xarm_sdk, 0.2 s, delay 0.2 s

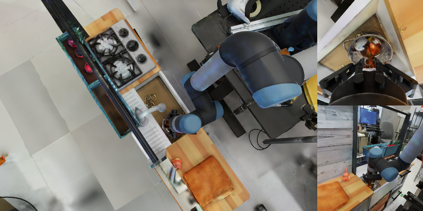R 644 29 69, 18 -20 -96, 53 84 -8, 34. Camera 750 94 1411, -8 -13 -99, -85 52 0
arm.set_servo_cartesian([643.6, 29.5, 68.7, -175.4, 14.8, 148.7])
arm.set_gripper_position(339)

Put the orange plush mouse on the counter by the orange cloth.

arm.set_servo_cartesian([643.7, 28.3, 68.7, -175.1, 14.8, 148.3])
arm.set_gripper_position(1)
